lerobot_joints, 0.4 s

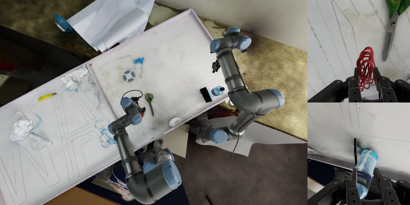R joints -105 -124 -63 -121 98 -24, 500 -538 200, -56 29 -78, 0 -94 -34, 33. L joints -83 -100 -110 -79 85 16, 438 198 106, -30 -13 -94, -12 -98 18, 29. Camera 376 98 1149, 10 -4 -99, -41 -91 -1
{"right_j1.pos": -104.6, "right_j2.pos": -124.2, "right_j3.pos": -62.6, "right_j4.pos": -121.5, "right_j5.pos": 97.9, "right_j6.pos": -24.0, "right_grip.pos": 37, "left_j1.pos": -83.3, "left_j2.pos": -99.6, "left_j3.pos": -109.9, "left_j4.pos": -78.8, "left_j5.pos": 84.7, "left_j6.pos": 15.5, "left_grip.pos": 33}

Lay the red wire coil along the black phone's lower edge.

{"right_j1.pos": -104.6, "right_j2.pos": -124.2, "right_j3.pos": -62.6, "right_j4.pos": -121.5, "right_j5.pos": 97.9, "right_j6.pos": -24.0, "right_grip.pos": 38, "left_j1.pos": -86.4, "left_j2.pos": -99.7, "left_j3.pos": -109.9, "left_j4.pos": -78.3, "left_j5.pos": 83.7, "left_j6.pos": 12.6, "left_grip.pos": 11}
